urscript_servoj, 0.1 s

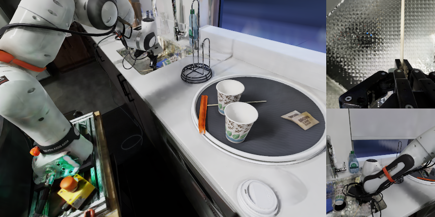R joints 27 55 17 -86 -7 148 77, 536 509 123, -1 23 -97, 59 78 18, 4. Camera 264 -495 676, 19 71 -67, 90 -40 -16
servoj([0.4714, 0.9668, 0.2927, -1.4937, -0.1231, 2.5801, 1.3487])
rq_move(242)

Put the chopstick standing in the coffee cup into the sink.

servoj([0.5020, 1.0835, 0.2739, -1.3696, -0.1369, 2.5829, 1.3344])
rq_move(255)
